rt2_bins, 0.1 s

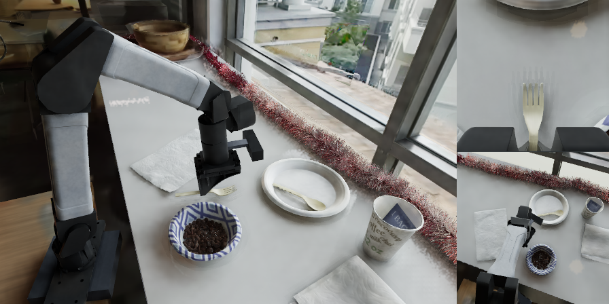R 261 130 26, 11 -1 -99, 5 -100 1, 8. Camera 230 -385 507, 14 80 -58, 99 -15 4

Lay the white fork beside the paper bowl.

0 128 128 127 129 128 129 248
